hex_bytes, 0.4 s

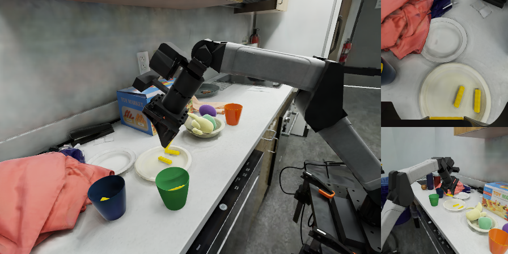R -74 265 451, -59 80 13, 22 0 97, 51. Camera 374, -2 45 89, 100 5 0

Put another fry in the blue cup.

9B93A598F95FA226CC638
